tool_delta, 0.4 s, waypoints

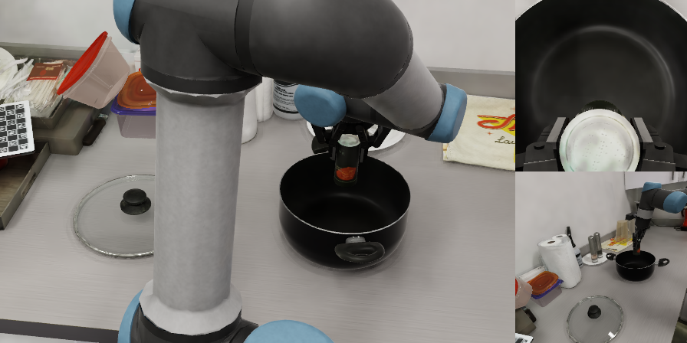R 156 738 1032, 3 97 23, 99 0 -12, 38. Camera 940, 0 60 80, 100 0 0

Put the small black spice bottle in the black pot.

R491508496500500500463
